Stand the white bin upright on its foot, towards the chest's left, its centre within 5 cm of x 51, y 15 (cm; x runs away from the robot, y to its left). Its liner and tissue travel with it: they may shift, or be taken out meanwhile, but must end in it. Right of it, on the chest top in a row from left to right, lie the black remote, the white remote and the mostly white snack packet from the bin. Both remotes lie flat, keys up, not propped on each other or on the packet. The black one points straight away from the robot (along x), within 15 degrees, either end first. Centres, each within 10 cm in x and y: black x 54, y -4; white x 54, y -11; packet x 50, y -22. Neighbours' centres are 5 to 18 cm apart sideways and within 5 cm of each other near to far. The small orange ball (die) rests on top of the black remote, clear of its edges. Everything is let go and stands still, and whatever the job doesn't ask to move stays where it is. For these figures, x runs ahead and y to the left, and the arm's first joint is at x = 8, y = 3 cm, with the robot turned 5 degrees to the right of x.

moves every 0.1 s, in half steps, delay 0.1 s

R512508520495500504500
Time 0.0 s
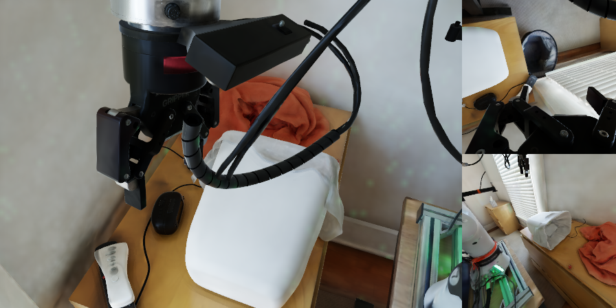C544 R479575317492596473447473419089e605513322

R526514541491502509500
R550528579482504520500
R571534609474506527500
R590540628471506532494
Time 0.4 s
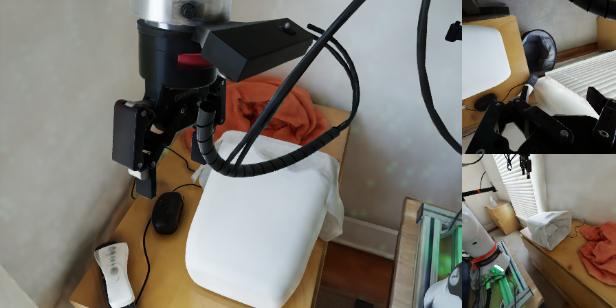C544 R482579326487594467448466422089e609513322

R599540633469508536494
R600542627470508538493
R596542620470508538500
R591542617470506538500
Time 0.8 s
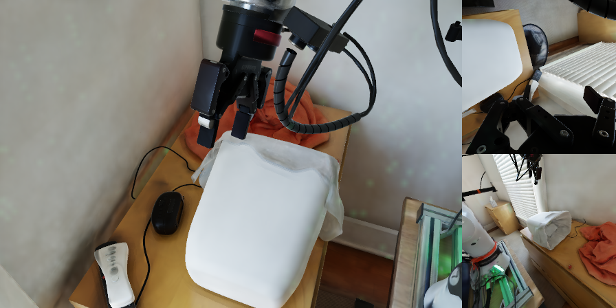C544 R497586349472584454451446431080e619514323

R587542617470506538500
R583542620471506537500
R583540620471506537500
R580538621469506536493
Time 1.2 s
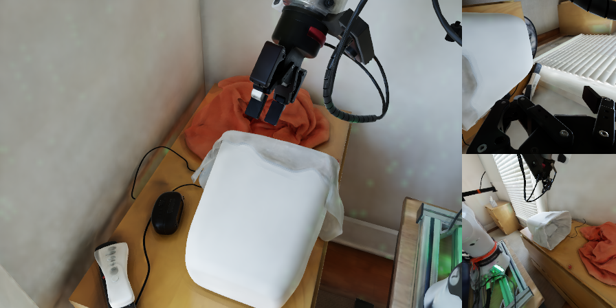C544 R511593368456570444460429442080e623515327

R576540625468504535493
R571554625468504535494
R564564630469504533500
R552594619471504532500
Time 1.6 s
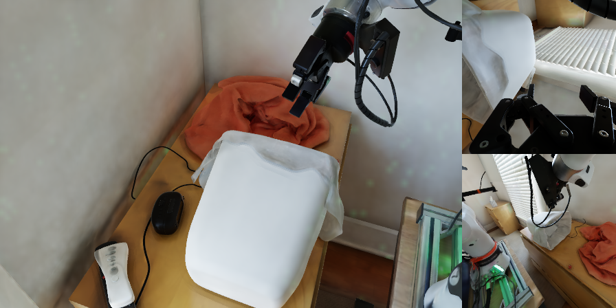C544 R524600385442550435472414458071e615515336

R541620609471504532500
R525650584473502529500
R515670565474500527500
R505632546483498518500
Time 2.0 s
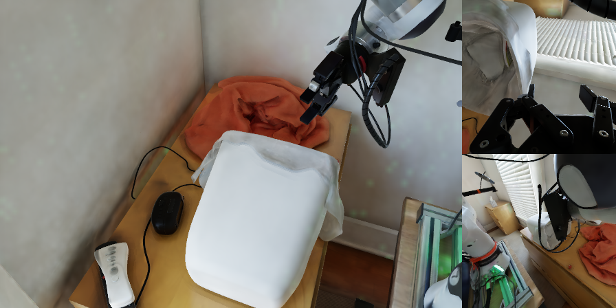C544 R532621397432528432487404474071e590521353

R499584531490496510500
R492532523496494507500
R489492521499496506500
R491476520502498505500
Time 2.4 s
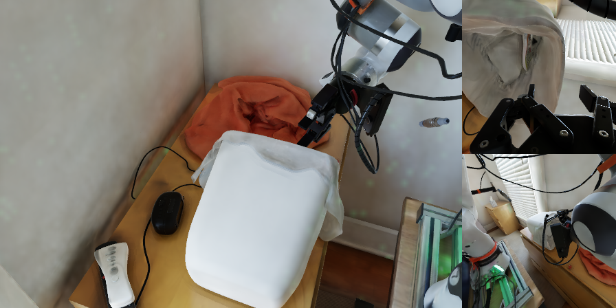C544 R532631398433525430488403477071e578529363

R493476517
R496484512
R497490505
R498496499
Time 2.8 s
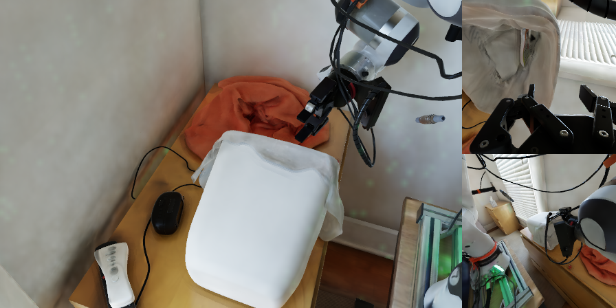C544 R531628401433524430491403476071e578529364

R497500496
R497500496
hold
hold
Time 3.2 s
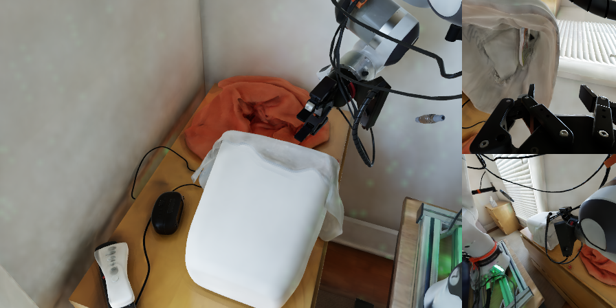C544 R531628400433524430491403476071e578529364

hold
hold
R481506485500500500493
R463512471500498500493
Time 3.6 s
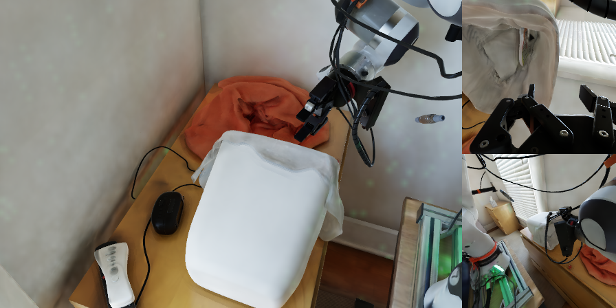C544 R531628400433524430491403476069e577529364

R447520451500496500481
R436528438501496498485
R440530438502498496489
R456524451504498497494
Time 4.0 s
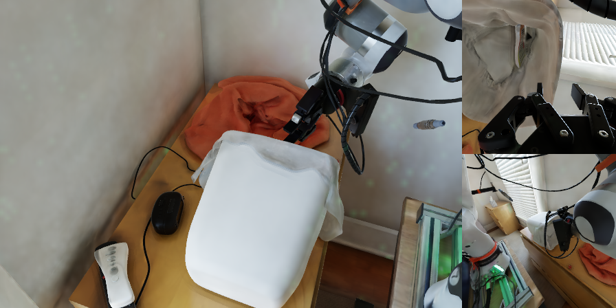C544 R522630393434522428492403478049e576529362

R472518464504500497494
R486512479504502497460
R493510487504504497460
R496508491504504497460
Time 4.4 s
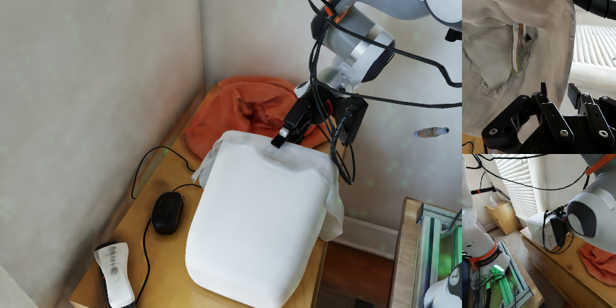C544 R518631389435522427492403478029e575529360

R497508494504502497471
R497508494504502497481
R497508494504502497492
R497508494504502497494
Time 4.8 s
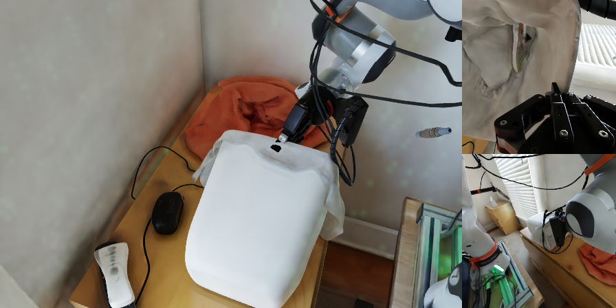C544 R518631389434522428492403478006e575528360

R497508494504502497494
R494482478515500494495
R490456463526500489495
R487424441540498485495
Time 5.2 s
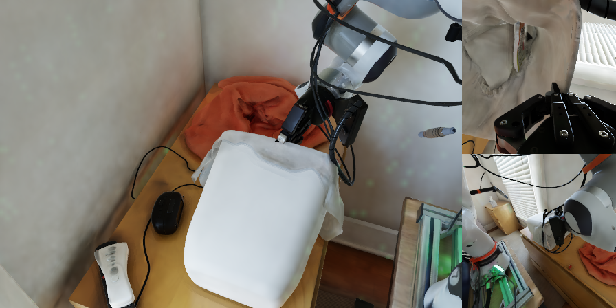C544 R516629387435529430488405472005e584523353

R490400422548496483495
R494396410555498482495
R499396406556498485495
R499408404554498488495
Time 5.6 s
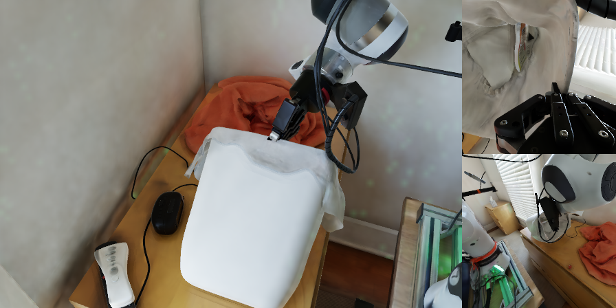C544 R512619377440550437479415452005e605516339

R500424407550498491495
R502442421541500492495
R501456423537498490495
R499462427536498488495
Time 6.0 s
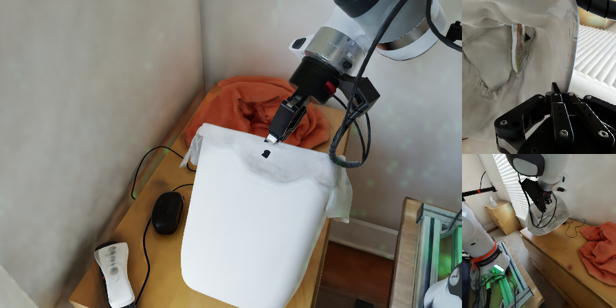C544 R509609363444566450475429434005e629516325

R497468435536498488495
R492472434537498486495
R491476432540498485495
R490480438537500486495
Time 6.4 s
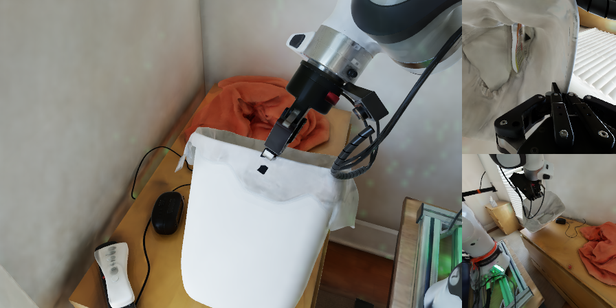C544 R507605350449577462472444422005e639520316

R490486435539500487495
R485492435540498485495
R485496440537498486495
R481502438540498485495
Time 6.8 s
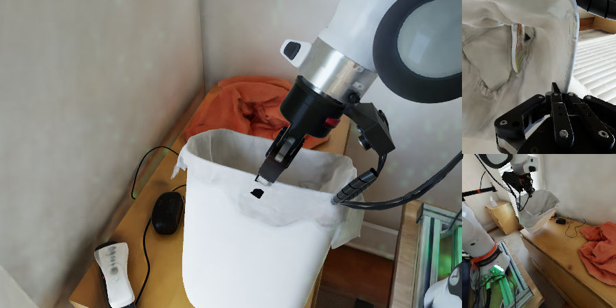C544 R504604337454586477469460414005e642523309

R480506437540498485495
R479508438540498485495
R475512437540498485495
R470514438540498485495
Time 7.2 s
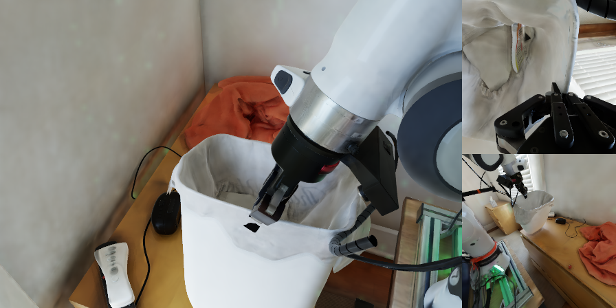C544 R503607325460592493466479408005e642524303

R466512441537496486495
R467506460527496487495
R465508468522496489495
R464508474519496490495
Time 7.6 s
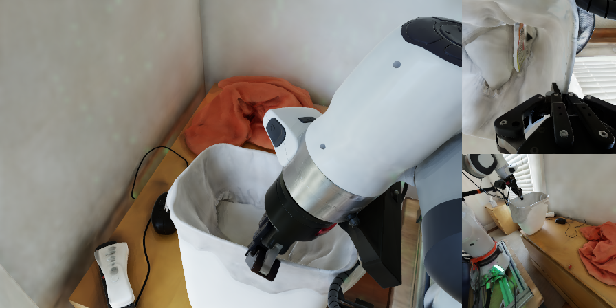C544 R502610316464593508466495406005e641525297

R466510475517496489495
R466510475515496490495
R468506478514496491495
R468502483512494491495
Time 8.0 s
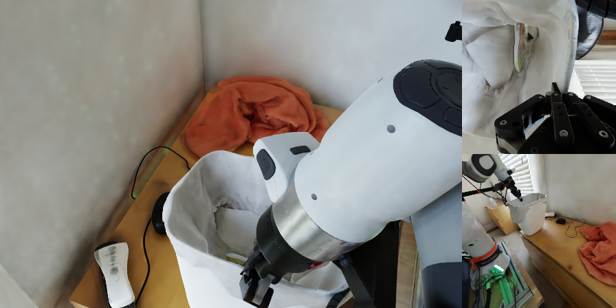C544 R500613311467593515465502406005e637525295

R471500487511494492495
R473500487509494491495
R474500486509496491495
R474502486509496491495
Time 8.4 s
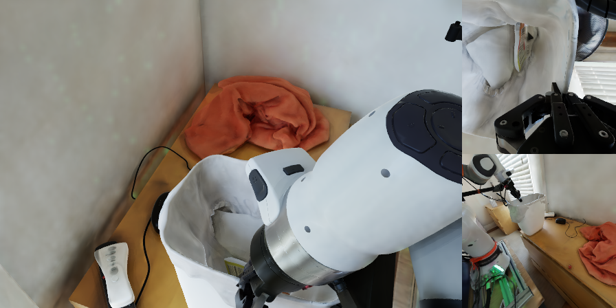C544 R499615309468593518466507406005e635525294

R475498491507496492495
R478496495504496493495
R480494498504496493495
R480494498504496493495
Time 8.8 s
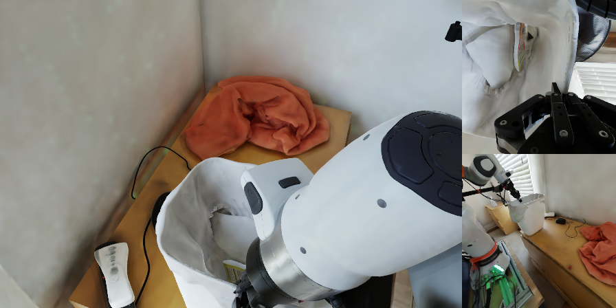C544 R498615308469593520465509407005e634524293

R482494499504496493495
R482494499504496493495
R484492500501496494495
R489494499500496496495
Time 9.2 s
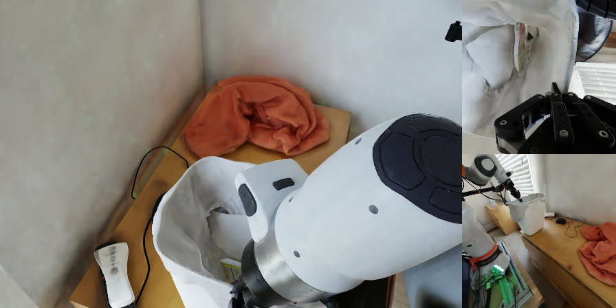C544 R497615308470593521466510406005e632524293

R496496498
hold
R504498500
R505498503
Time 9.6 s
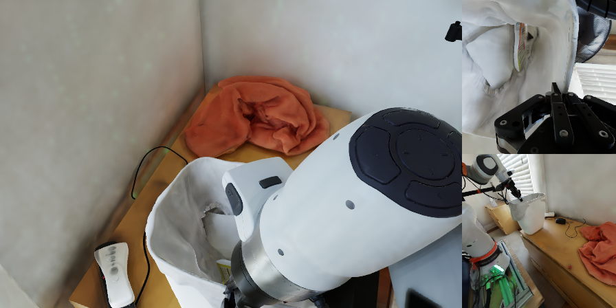C544 R495615308471594520467510406005e630523294

R505498503
R505498503
R505498503
R504498502
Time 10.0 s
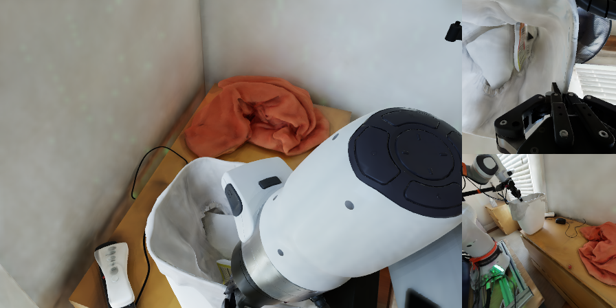C544 R496615308471594520468511406005e630523294

R505498503
R505498503
R504500502
R504502502
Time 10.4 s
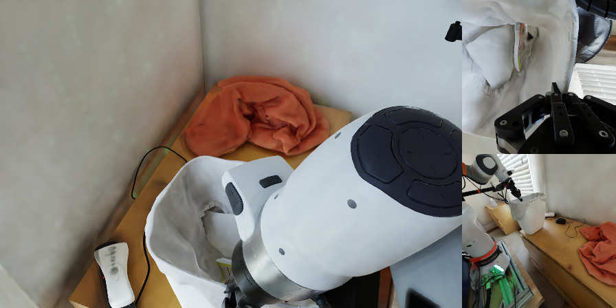C544 R496614308471593521468511406005e630523294

R504504500
R503504499
hold
hold
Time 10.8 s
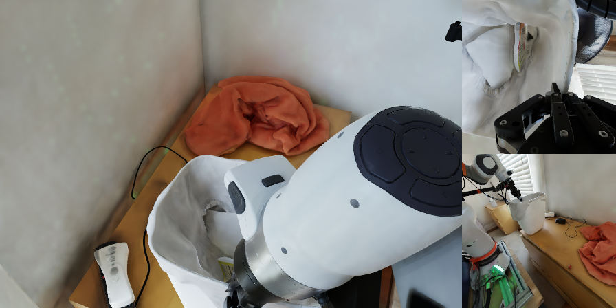C544 R496615308471593521468511406005e630523294

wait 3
R498506499
R498514499
R496516498
R495516497
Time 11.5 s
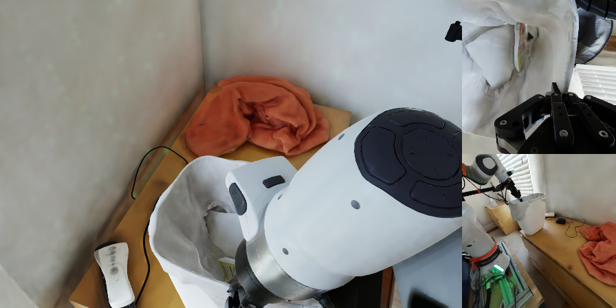C544 R497615309471593521468511406005e631523294

R494512494
R493510492
R493508492497500501530
R493508492497500501530
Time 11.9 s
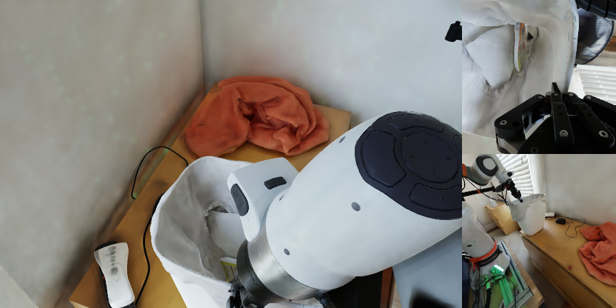C544 R497616309471593521468511406008e631523294

R493508492498500499528
R497510494498502499518
R497512494498502499508
R497510494
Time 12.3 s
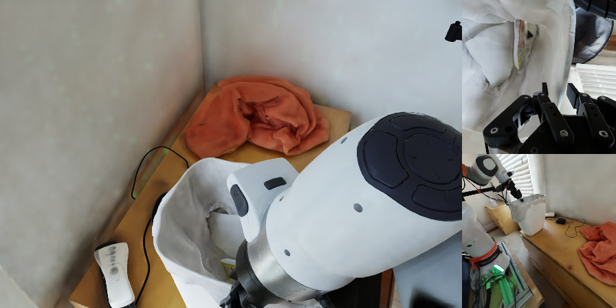C544 R496616308470593521468511406036e630523294

R497508496
R497506501
R496502503
hold
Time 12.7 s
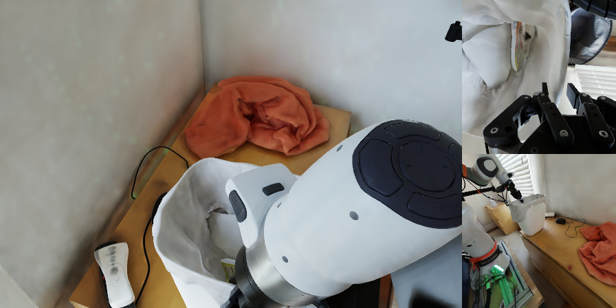C544 R496617308471593520468511406036e630522294

hold
hold
R502474496
R505450496
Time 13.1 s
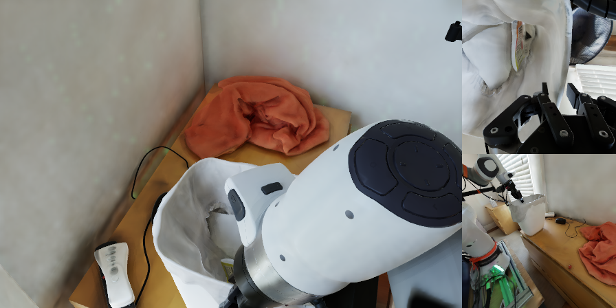C544 R496617308471593520467510406036e630523294

R512420507498500492500
R525396520493500483500
R531416544487500470500
R533448561481498460500
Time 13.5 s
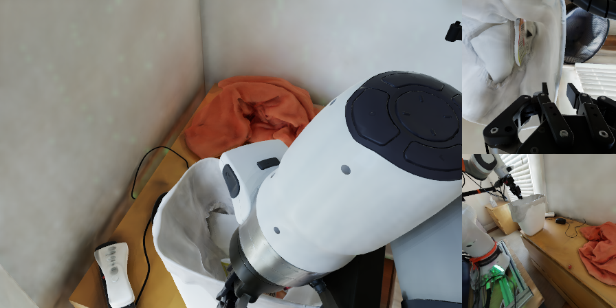C544 R497606310476595518466509407036e629522295

R531484573476498453500
R525506580473498449500
R520514581472498446500
R519514583473498445500
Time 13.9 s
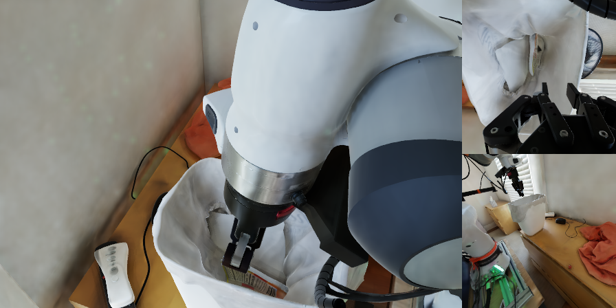C544 R501604320497600506465505406036e622518301

R512506559482496458500
R506500535489494474500
R506496515497494485500
R511492506502494492500
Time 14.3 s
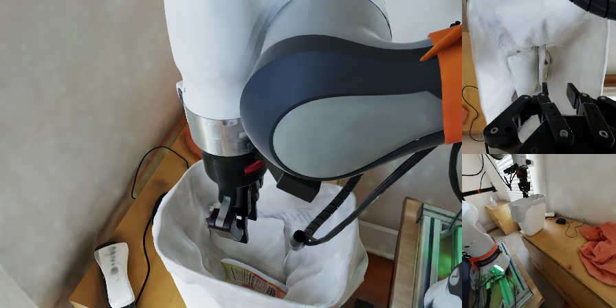C544 R501607327511599496465500406036e610515308

R515488506504494493500
R517490507504494493500
R515492506503494495500
R509496505
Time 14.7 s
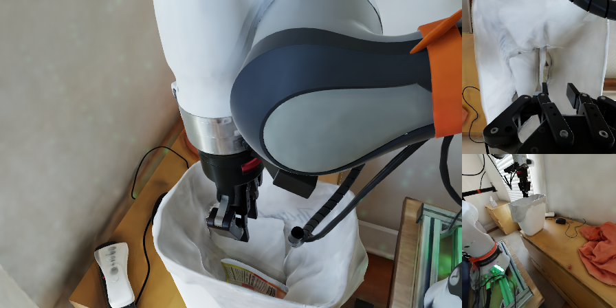C544 R502605327514599498467503406036e609515309

R507498504
R504500502
hold
hold
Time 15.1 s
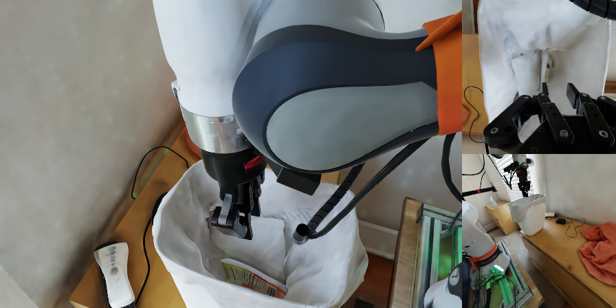C544 R503605327515599498468503405036e609514310

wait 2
R504522502
R505544503
R510572503
R507594504
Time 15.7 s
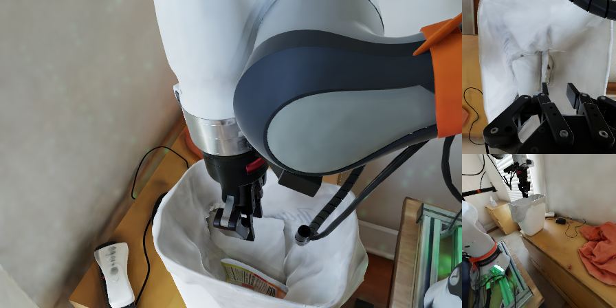C544 R504608328516599498468503405036e609514310

R505600503
R505606503
R505606503
R505602503
